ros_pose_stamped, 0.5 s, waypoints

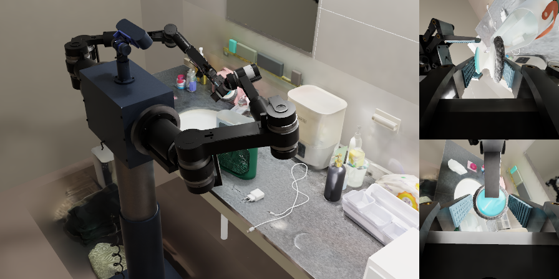R 468 79 386, 47 70 -53, 82 -14 55, 64. L 480 108 378, 15 -88 -45, 54 46 -70, 44. Camera -590 -1270 1310, 49 67 -56, 81 -59 0
right_pose: {position: {x: 0.4677, y: 0.0792, z: 0.3856}, orientation: {x: -0.582, y: -0.653, z: -0.479, w: 0.066}}
right_gripper: {position: 0.0640}
left_pose: {position: {x: 0.4803, y: 0.1077, z: 0.3780}, orientation: {x: 0.205, y: 0.828, z: -0.478, w: 0.211}}
left_gripper: {position: 0.0439}

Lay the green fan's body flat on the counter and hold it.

right_pose: {position: {x: 0.4602, y: 0.0693, z: 0.3933}, orientation: {x: -0.584, y: -0.652, z: -0.478, w: 0.067}}
right_gripper: {position: 0.0680}
left_pose: {position: {x: 0.4804, y: 0.1078, z: 0.3779}, orientation: {x: 0.205, y: 0.828, z: -0.477, w: 0.211}}
left_gripper: {position: 0.0360}
